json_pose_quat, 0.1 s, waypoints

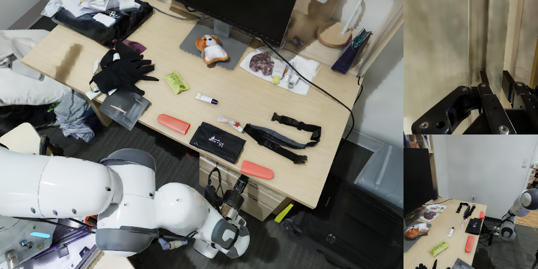R 624 -267 -115, 95 30 1, -1 -1 100, 22. Camera 231 -433 931, 30 34 -89, 74 -67 0
{"arm": {"position": [0.624, -0.267, -0.115], "rotation": [0.420, 0.418, 0.565, 0.574], "gripper": 0.022}}

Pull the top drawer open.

{"arm": {"position": [0.568, -0.283, -0.115], "rotation": [0.417, 0.422, 0.570, 0.569], "gripper": 0.000}}
